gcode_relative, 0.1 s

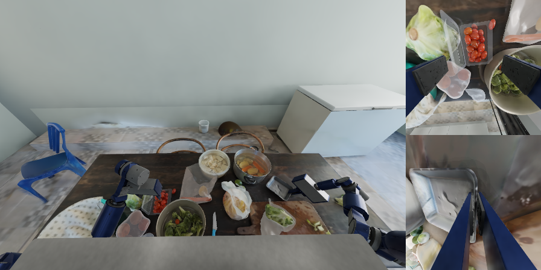R 517 -581 21, 28 27 -92, -66 -64 -39, 4. L 426 259 185, 14 -1 -99, -7 -100 0, 86. Base. Camera 115 -2 858, 76 -1 -65, -1 -100 0

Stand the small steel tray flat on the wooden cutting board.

T1 G91 G1 X0.0 Y0.0 Z0.0 A0.0 B0.0 C0.0 S0.0
